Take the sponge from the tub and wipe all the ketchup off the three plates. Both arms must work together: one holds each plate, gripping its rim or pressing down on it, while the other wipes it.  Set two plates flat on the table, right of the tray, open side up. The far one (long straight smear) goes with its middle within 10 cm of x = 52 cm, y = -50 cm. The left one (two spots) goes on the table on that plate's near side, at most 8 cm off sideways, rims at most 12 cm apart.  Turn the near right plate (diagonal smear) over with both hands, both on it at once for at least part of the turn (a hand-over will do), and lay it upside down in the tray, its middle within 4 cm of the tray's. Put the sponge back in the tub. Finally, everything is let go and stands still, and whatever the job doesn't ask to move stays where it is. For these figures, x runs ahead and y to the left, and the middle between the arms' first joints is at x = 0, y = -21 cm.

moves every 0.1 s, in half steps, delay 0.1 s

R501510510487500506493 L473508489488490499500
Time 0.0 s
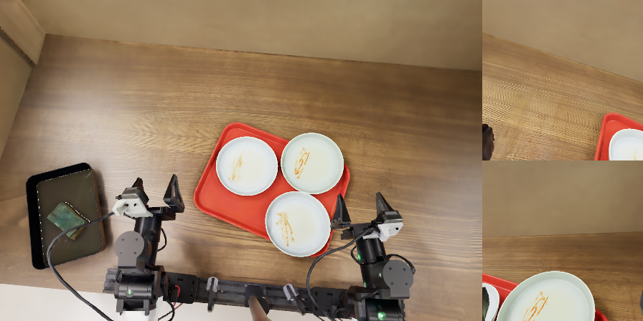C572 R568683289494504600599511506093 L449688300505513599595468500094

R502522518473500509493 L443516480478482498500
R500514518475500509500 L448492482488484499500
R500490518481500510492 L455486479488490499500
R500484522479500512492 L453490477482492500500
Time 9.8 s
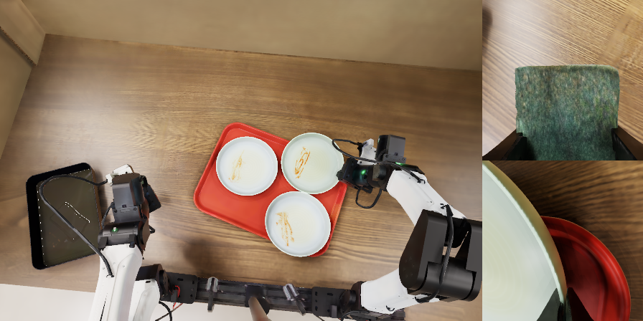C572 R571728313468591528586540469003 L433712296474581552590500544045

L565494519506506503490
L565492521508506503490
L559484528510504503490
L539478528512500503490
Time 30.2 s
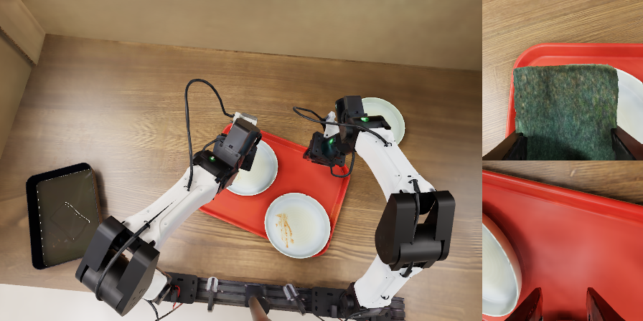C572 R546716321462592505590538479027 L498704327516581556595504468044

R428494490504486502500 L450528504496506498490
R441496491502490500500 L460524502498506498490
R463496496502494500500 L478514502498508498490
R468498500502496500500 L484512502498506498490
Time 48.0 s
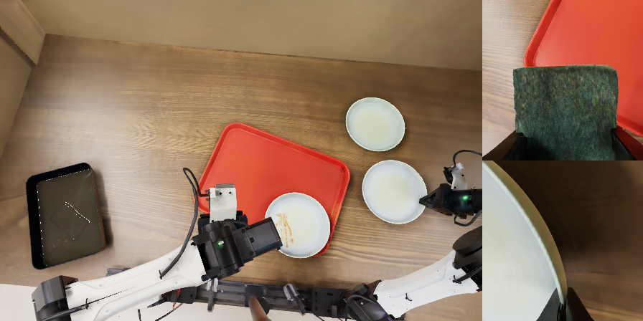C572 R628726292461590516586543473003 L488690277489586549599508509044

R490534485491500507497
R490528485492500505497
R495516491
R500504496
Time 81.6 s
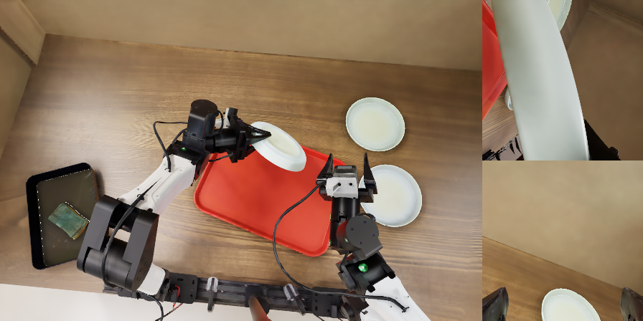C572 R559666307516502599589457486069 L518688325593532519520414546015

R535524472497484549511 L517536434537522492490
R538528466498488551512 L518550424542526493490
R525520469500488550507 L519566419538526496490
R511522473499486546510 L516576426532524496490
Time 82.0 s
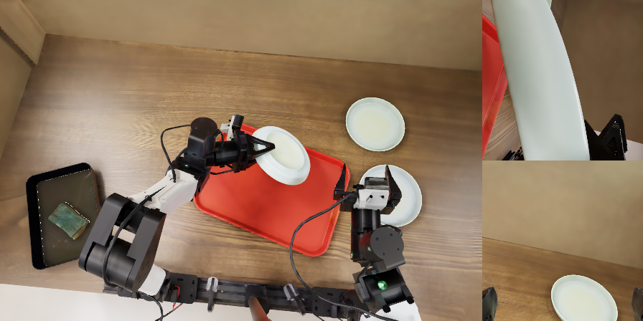C572 R568668301514505599597477487084 L520689318596521516517404522015

R511530473497488545507 L515576432526522499490
R502522484498490532500 L510584443518516500490
R493510495498492522500 L507592451516514502490
R490506501497492512500 L503586459507508505490
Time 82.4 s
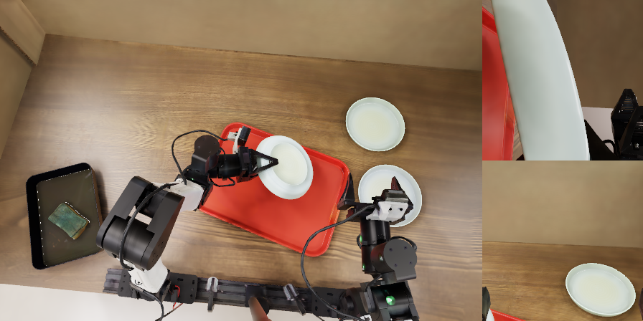C572 R571671296510508599599495490092 L523698311599514510514401503015

R496506500499496506500 L500570466501506506490
L501544474
L499534476
R500504502 L499528476
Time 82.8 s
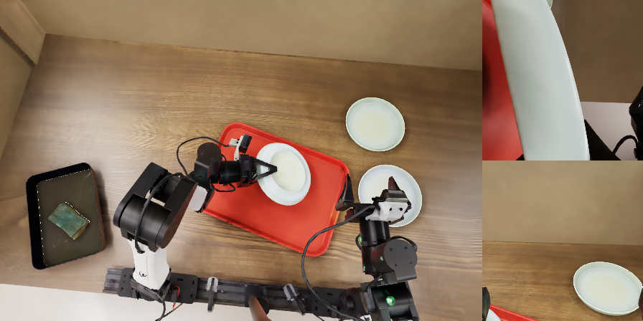C572 R570671296507508599600498493092 L523706309599514508514401502015

L500522478
L489532477499502510514
L479542476498502516508
L471544477500502520513
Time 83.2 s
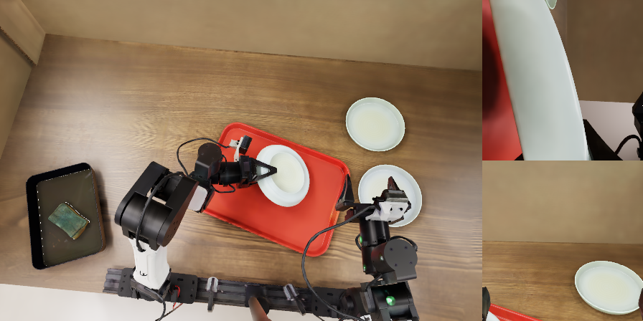C572 R570671296507509599600499493092 L523709308598517507517402504020

L470532481510502519505
L470520487516500518512
L473520489518502520509
L473522493516502520512
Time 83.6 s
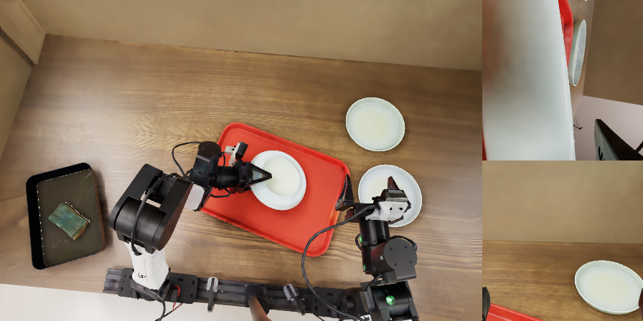C572 R570672296507509599600499493092 L519716306596529504528405510035

L476522499518500520508
L481520506520500520509
L485520510520500520505
L483524512521500522500
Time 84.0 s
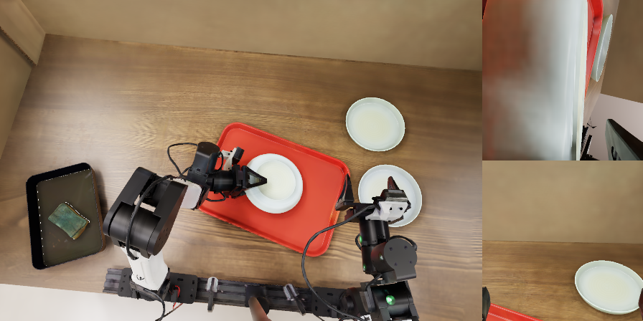C572 R570672296507509599600499493092 L515721303592539502539409511048

L483528510519500522500
L475518509518500516500
L469506510517500510500
L456500507517500506500
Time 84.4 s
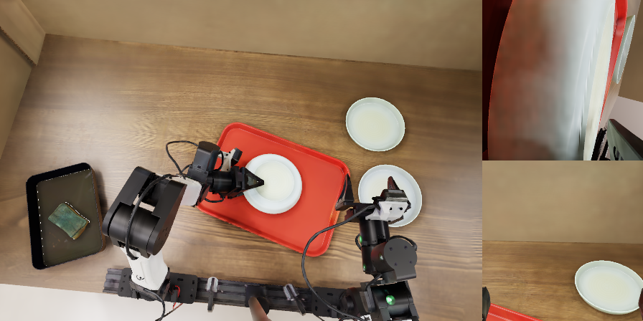C572 R570672296507509599600499493092 L512726304588547502547412510049

L450496504517502504500
L441494499514502502500
L439490493514504500500
L437470491514506500500
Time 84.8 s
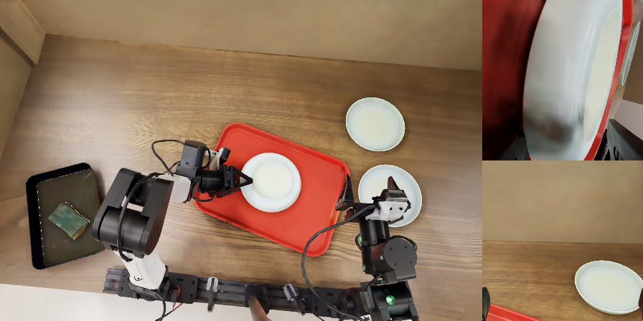C572 R570672296507509599600499493092 L503726305587549504549413511049

L438450489516508500500
L464452500524508497500
L477438509530510497540
L480430498518508498540
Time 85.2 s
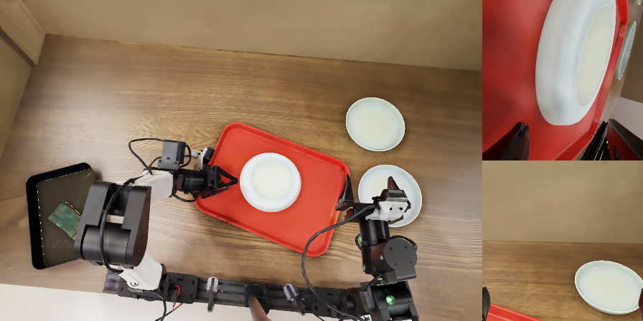C572 R570672296507509599600499493092 L494721303587550504549414512059

L476420499518506498523
L485434506522506498505
L492444505520506498500
L496454498512506501500
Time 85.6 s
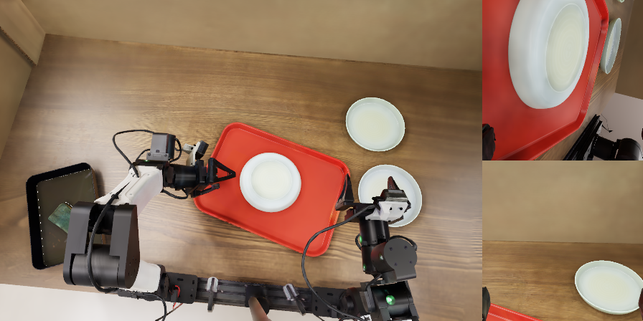C572 R570672296507509599600499493092 L490710303587549504548413509092

L496454498510504501500
L496458500512504501500
L496466500512504501500
L498474498510504499500
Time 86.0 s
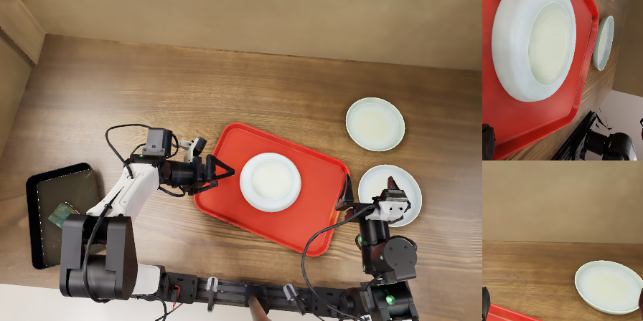C572 R570672296507509599600499493092 L490703303587549504548413508092

L498476498510504499500
L498476498510502499500
L498474498510502501500
L498474498510502501500
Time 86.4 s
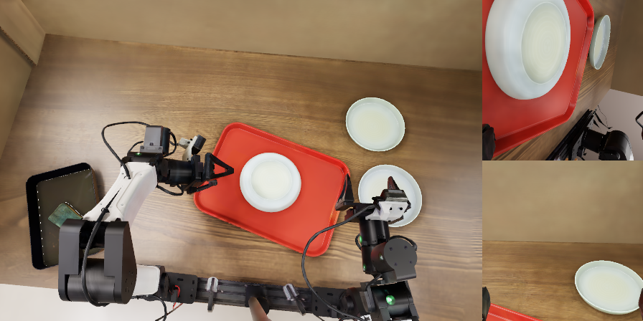C572 R570672296507509599600499493092 L489700303587549504548413507092

L498482498508502501500
L498488498508502501500
L500494498508502501500
L500494498508502501500
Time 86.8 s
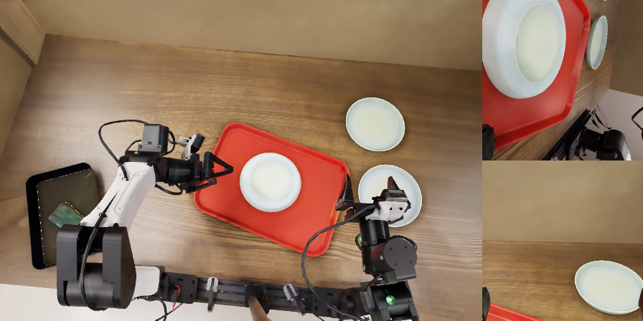C572 R570672296507509599600499493092 L489698303587548504548413507092

L500494498508502501500
L500494498508502501500
L500496498506502501500
hold
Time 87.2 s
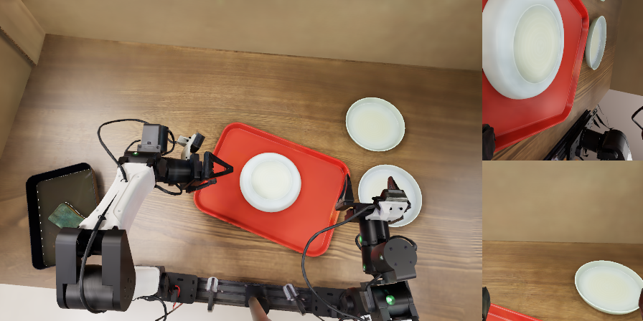C572 R570672296507509599600499493092 L489697303587548505548412505092

L500504498
L500504498
L500504498
L500504498
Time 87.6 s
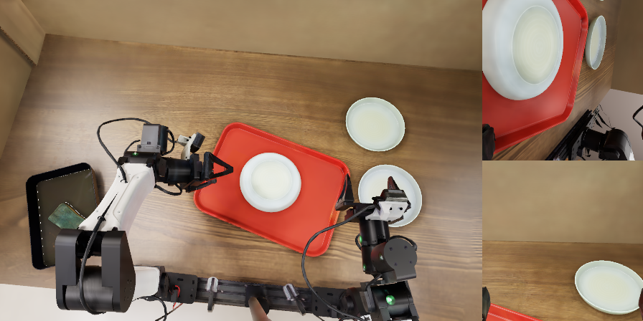C572 R570672296507509599600499493092 L489697303587548505548412503092

L500504498
L500504498
hold
hold
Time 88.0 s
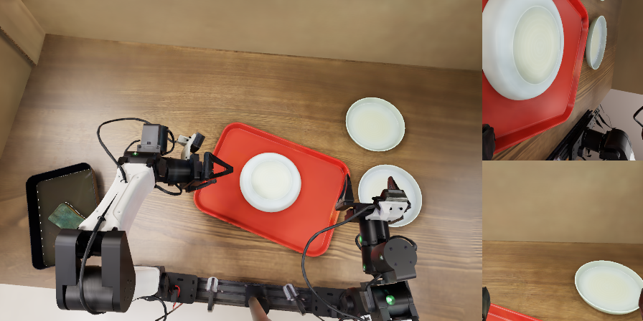C572 R570672296507509599600499493092 L489697303587549505548413503092

hold
hold
hold
hold
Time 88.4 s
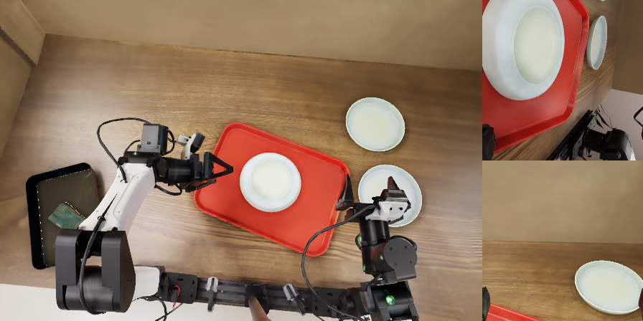C572 R570672296507509599600499493092 L489697304587549505549413503092

hold
hold
hold
hold
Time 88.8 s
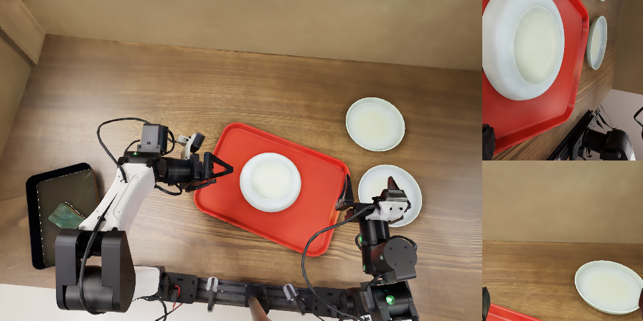C572 R570672296507509599600499493092 L489697304587549505549413503092

done
